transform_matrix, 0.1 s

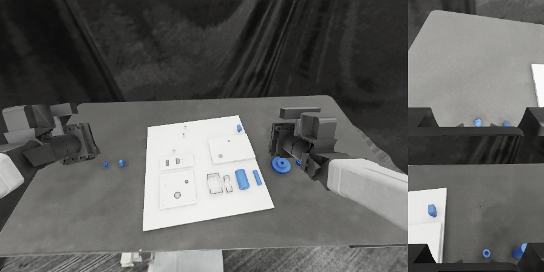R 469 -264 57, 81 0 -58, -1 -100 -2, 39. L 459 328 94, 70 12 -70, 17 -99 0, 38. Camera 157 -11 544, 61 -2 -79, -6 -100 -2
right matrix: 0.580 -0.011 0.814 0.469 -0.025 -1.000 0.004 -0.264 0.814 -0.023 -0.580 0.057; gripper: 0.039
left matrix: 0.694 0.166 0.701 0.459 0.119 -0.986 0.115 0.328 0.711 0.004 -0.704 0.094; gripper: 0.038

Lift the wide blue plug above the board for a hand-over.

right matrix: 0.469 0.085 0.879 0.506 0.023 -0.996 0.084 -0.227 0.883 -0.020 -0.469 0.065
left matrix: 0.694 0.165 0.701 0.459 0.119 -0.986 0.115 0.328 0.710 0.004 -0.704 0.094
